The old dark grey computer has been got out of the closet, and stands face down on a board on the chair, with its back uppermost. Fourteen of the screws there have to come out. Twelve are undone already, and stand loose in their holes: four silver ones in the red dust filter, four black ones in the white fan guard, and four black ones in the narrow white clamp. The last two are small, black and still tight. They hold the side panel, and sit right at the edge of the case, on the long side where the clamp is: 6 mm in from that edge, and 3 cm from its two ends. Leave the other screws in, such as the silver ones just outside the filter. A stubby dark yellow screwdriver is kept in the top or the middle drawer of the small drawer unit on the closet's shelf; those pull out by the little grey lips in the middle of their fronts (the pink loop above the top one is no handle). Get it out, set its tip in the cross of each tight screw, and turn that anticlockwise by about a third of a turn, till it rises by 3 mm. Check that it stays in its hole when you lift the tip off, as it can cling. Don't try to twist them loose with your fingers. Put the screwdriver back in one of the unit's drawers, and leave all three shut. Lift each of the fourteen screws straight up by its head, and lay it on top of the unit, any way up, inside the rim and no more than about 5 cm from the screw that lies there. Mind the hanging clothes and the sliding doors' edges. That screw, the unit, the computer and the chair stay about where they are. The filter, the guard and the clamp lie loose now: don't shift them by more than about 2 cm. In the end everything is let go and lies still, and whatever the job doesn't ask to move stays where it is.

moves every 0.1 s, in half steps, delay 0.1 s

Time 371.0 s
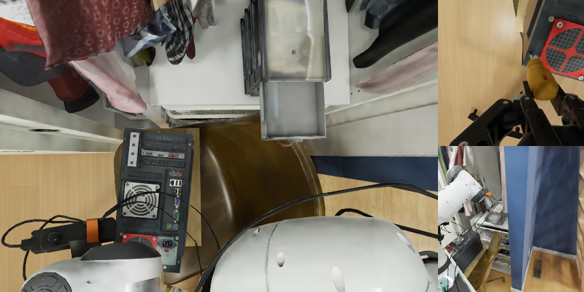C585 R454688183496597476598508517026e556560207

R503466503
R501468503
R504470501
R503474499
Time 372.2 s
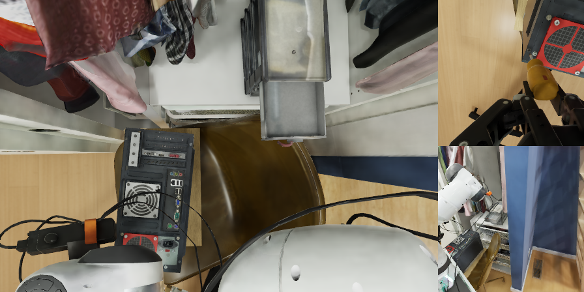C585 R455683184497597476598508517026e558557205

R496500500
R496500500
R496500500
R496500500
R496500500
R496500500
R496500500
R496500500
R496500500
hold
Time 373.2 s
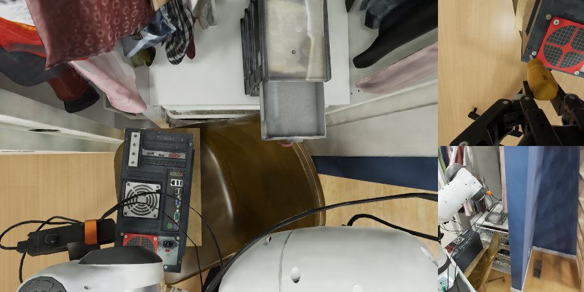C585 R455683184496597476598508517026e558557205

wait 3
R499502502e500502500
R499500508500504500490e504502500
R501496515502510501490e511502498
R501490526504520501490e522500493
R503484537504528501490e531498491
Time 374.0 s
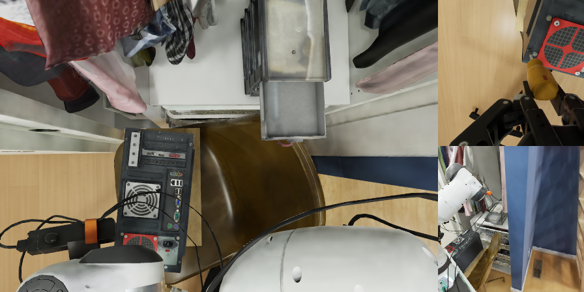C585 R455683185495597476599508514026e559557204

R505478547506536502490e542498486
R508474557507544503490e550496483
R512470564509550504490e555496478
R516468570511556504490e562494472
